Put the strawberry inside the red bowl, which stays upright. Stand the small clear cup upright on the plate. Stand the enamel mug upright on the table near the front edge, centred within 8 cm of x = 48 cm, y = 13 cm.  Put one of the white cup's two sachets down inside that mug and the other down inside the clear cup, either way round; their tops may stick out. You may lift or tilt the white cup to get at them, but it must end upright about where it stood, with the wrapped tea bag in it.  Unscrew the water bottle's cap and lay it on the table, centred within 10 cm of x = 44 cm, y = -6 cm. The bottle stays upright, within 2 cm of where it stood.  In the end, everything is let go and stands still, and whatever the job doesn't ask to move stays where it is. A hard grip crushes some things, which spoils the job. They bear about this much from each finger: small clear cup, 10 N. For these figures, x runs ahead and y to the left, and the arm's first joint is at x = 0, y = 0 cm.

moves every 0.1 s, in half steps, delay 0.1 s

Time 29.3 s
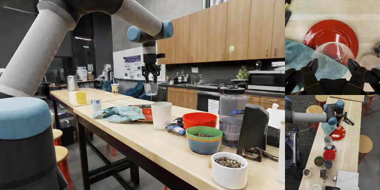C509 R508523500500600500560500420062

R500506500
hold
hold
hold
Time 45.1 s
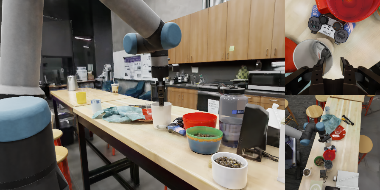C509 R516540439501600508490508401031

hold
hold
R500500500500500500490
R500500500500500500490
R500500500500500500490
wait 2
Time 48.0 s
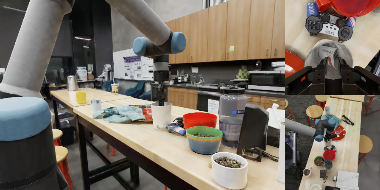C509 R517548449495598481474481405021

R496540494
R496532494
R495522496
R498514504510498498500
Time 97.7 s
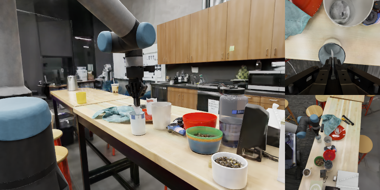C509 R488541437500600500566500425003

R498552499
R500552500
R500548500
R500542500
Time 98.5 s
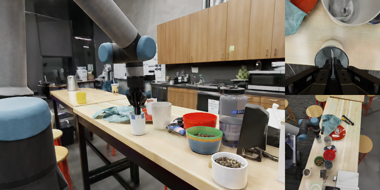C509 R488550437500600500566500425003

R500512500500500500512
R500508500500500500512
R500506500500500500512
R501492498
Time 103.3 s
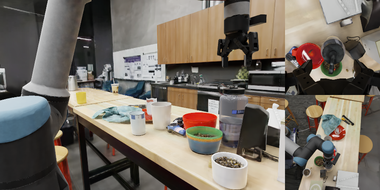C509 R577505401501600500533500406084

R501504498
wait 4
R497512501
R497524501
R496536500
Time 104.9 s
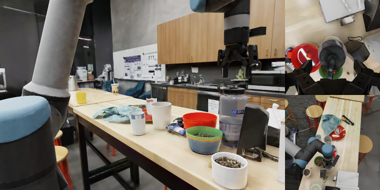C509 R577516400500600500533500406084

R497542501
R497546501
R497548501
R497546501
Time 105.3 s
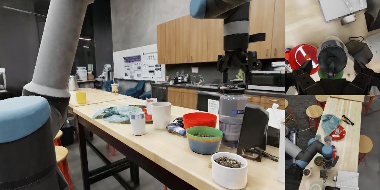C509 R576521400500600500533500406084

R499540502
R499530502
R499520502
R499510502499500502460
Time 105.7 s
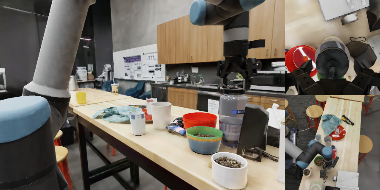C509 R576525400500600500533500406084

R497504501499500502460
R497500501499500502460
hold
R499498502500500500460
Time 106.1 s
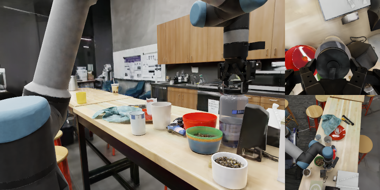C509 R576526400500600500533500406067

R499498502500500500460
R499498502500462500460
R499498502500424500460
R501498503500388500490
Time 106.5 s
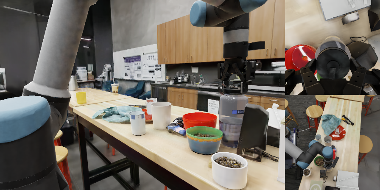C509 R576526401499600500540500408067

R502498501501364498490
R502498501501350498490
R502498501501344498490
R500498500500342500490
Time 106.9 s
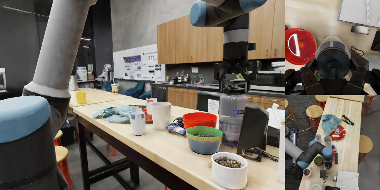C509 R576526401500600500583500445067

R500498500500342500490
R500498500500342500490
R500498500500342500490
R500498500500380500490
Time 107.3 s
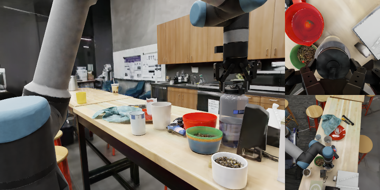C509 R576526401500600500600500508067

R500498500500418500490
R500488500500454500490
R500478500500476500490
R500468500500488500490
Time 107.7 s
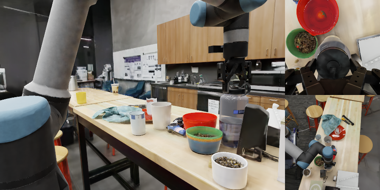C509 R576525401499600500592501540067

R502458501
R502450501
R502444501
R502442501
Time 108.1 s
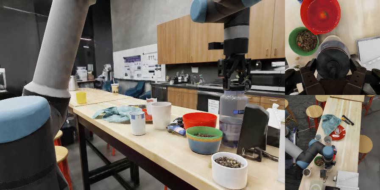C509 R576521401499600500591501542067

R500440500
R500444500
R500444500
R500444500
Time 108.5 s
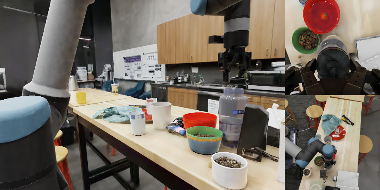C509 R576516401499600500591501542067

R500444500
R500442500
R500440500
R500440500
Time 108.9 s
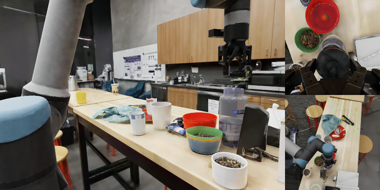C509 R576510401499600500591501542067

R500444500
R500456500
R500468500
R500478500
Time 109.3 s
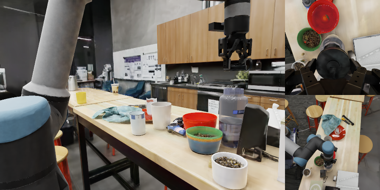C509 R576505401499600500591501542067

R500484500
R500488500
R500494500
hold
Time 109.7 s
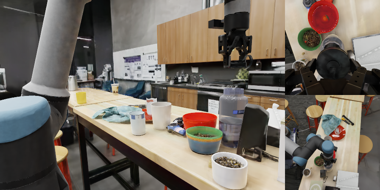C509 R576503401499600500591501543067

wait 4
R500504500
R498504499
hold
hold
hold
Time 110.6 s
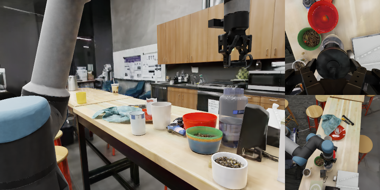C509 R576503401500600500590500543067

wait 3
R494504504
R475518513
R443538525
R404562538
R365586547
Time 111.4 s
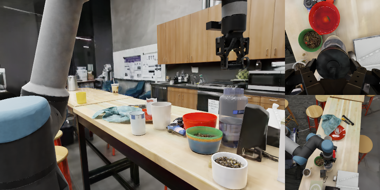C509 R572506402499600500590501543067

R328608550
R300624546
R277634538
R324604526
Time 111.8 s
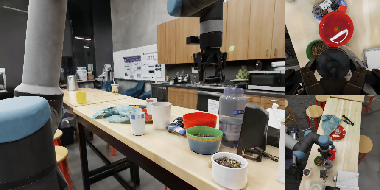C509 R551520408499600500590501543067

R320604516
R322602506
R321600499
R334592494
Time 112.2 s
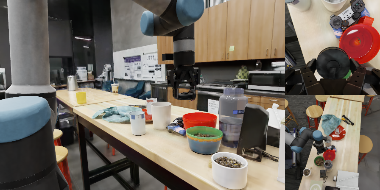C509 R529533410499600500590501543067

R369572494
R413548494
R449528497
R474514499
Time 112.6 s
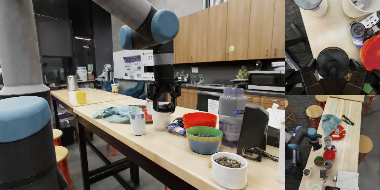C509 R514541409499600500590501543067

R487504501
R496500500
R497498501
hold
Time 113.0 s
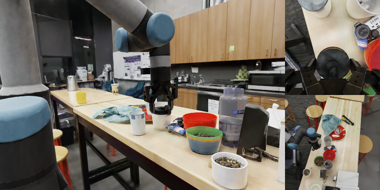C509 R513542409500600500590501543067

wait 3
R502512501
R503524499
R503536499
R501546498
R501550498
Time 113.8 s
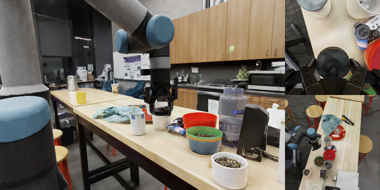C509 R513544409500600500590500543067

R501550498
R501552498
R499552497
R499554497
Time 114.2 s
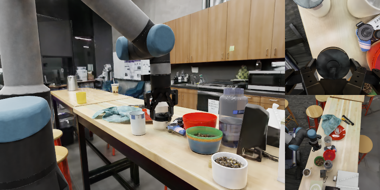C509 R513550409500600500590500543067

R499554497
R499554497
R499552497
R499552497
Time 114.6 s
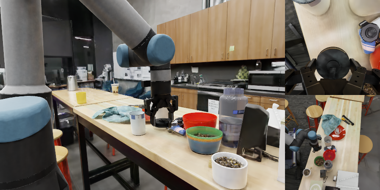C509 R513556409500600500590500543067

R499552497
R499554497
R499554497
R499556497
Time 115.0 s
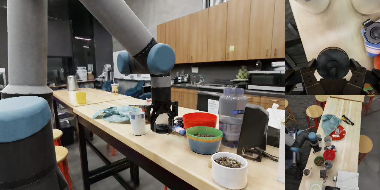C509 R513561409500600500590500543067

R499554497
R499548497
R499544497
R499538497
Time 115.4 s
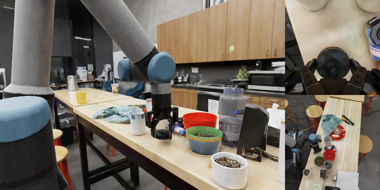C509 R513567409500600500590500543067

R499532497
R499526497
R499522497
R499516497500500500518
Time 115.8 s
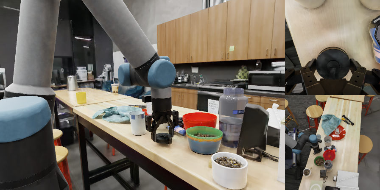C509 R513570409500600500590500543067

R499512497500500500518
R499510497500500500518
R499508497500500500518
R499494497499500502513
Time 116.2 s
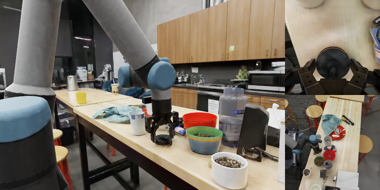C509 R513571409500600500590499543085

R499482497
R498468499
R500458500
R502450501
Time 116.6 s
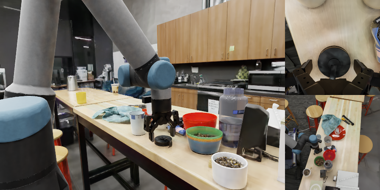C509 R512569409499600500590501543084

R504448502
R504446502
R504444502
R504444502
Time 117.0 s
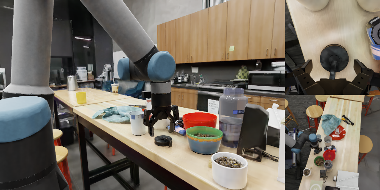C509 R512564409499600500590501543084

R504444502
R504444502
R504444502
R504444502
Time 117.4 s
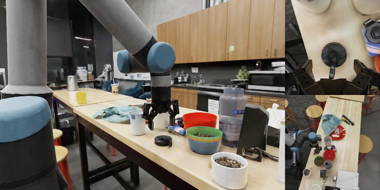C509 R512558409499600500590501543084

R502444501
R502444501
R502456501
R504468502
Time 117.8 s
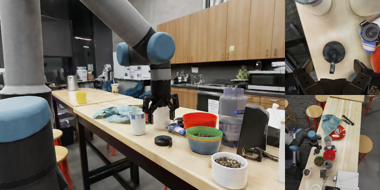C509 R512552409499600500590501543084

R504478502
R504486502
R504490502
R502492501
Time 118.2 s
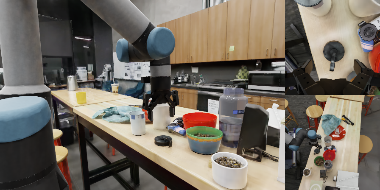C509 R512550409499600500590501543084

R502494501
R502496501
hold
hold
